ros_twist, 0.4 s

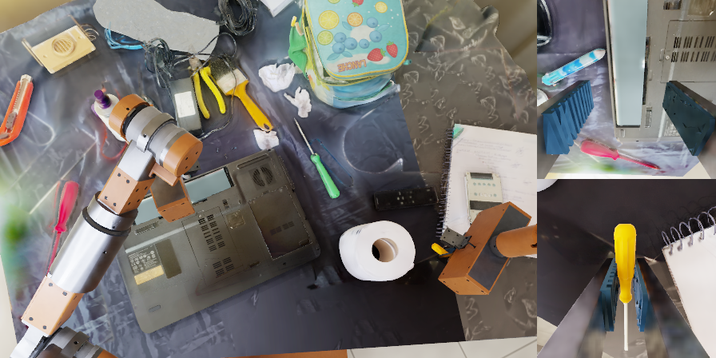R 383 -372 47, -1 0 -100, 75 -66 0, 11. L 527 161 122, 0 0 -100, -94 -34 0, 58. Camera 336 48 800, 28 -8 -96, -5 -100 7

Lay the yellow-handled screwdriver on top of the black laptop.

right_twist: {linear: {x: 0.003, y: 0.011, z: 0.056}, angular: {x: 0.00, y: -0.01, z: -0.02}}
right_gripper: {position: 0.007}
left_twist: {linear: {x: -0.010, y: 0.036, z: 0.020}, angular: {x: -0.05, y: -0.07, z: 0.22}}
left_gripper: {position: 0.088}
